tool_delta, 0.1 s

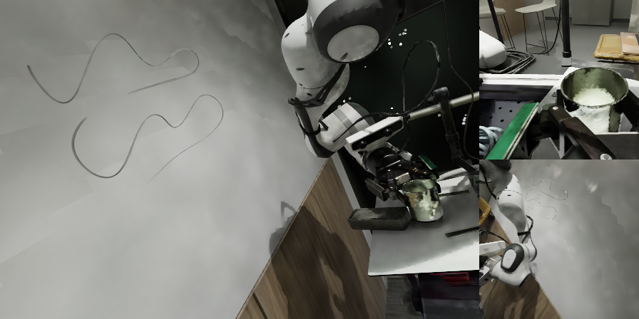R 253 320 513, -9 23 -97, -99 5 10, 61. Camera 434, -9 18 98, 90 44 0

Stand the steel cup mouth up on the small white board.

R501499501500500501460
